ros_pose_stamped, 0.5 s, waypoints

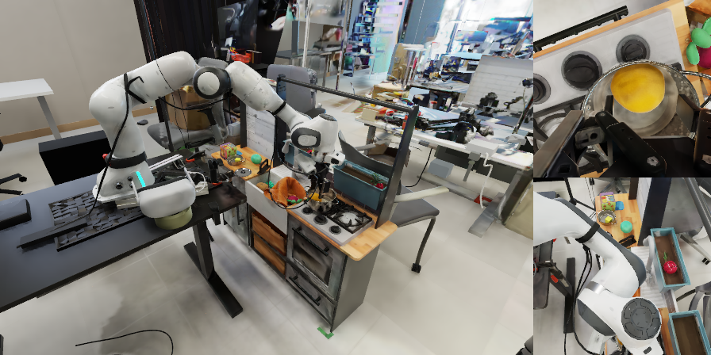R 633 -381 210, -3 2 -100, 29 96 1, 69. Camera -124 -1055 890, 50 69 -52, 81 -59 0
pose: {position: {x: 0.6333, y: -0.3810, z: 0.2103}, orientation: {x: -0.145, y: -0.989, z: -0.006, w: 0.016}}
gripper: {position: 0.0693}

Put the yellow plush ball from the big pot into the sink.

pose: {position: {x: 0.6375, y: -0.3852, z: 0.1745}, orientation: {x: -0.133, y: -0.991, z: 0.002, w: 0.002}}
gripper: {position: 0.0699}
